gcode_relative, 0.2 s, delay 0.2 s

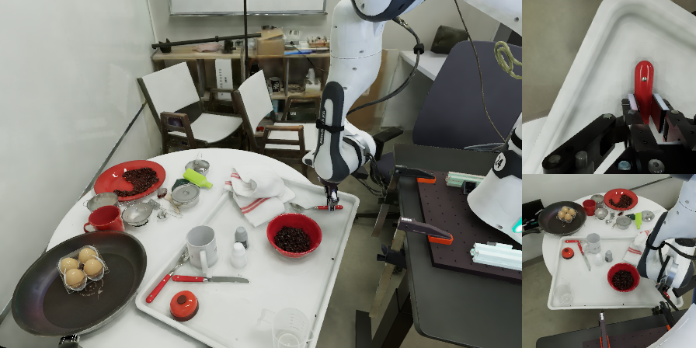R 336 -246 20, -13 -4 -99, -31 95 0, 16. Camera 361 566 731, 21 -78 -59, -96 -26 0

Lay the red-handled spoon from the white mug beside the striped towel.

G91 G1 X0.0 Y0.0 Z0.0 A0.0 B0.0 C-0.2 S3.0
